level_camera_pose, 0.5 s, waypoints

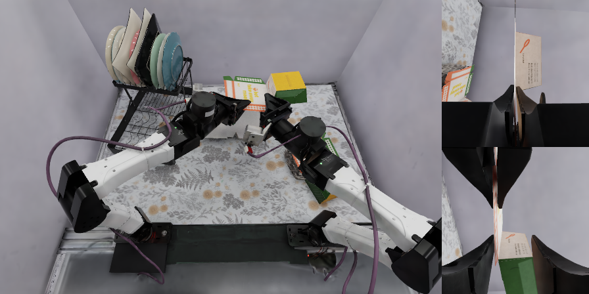R 117 500 453, -62 -1 79, 15 -98 10, 42. L 63 514 468, 56 21 80, 15 -98 15, 2. Camera 849, -2 86 52, 100 2 0
R529625363438499579515402510042 L516629367556521580515402515002

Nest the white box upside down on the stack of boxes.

R539618352443504582517403516044 L516627367555519581514402514000
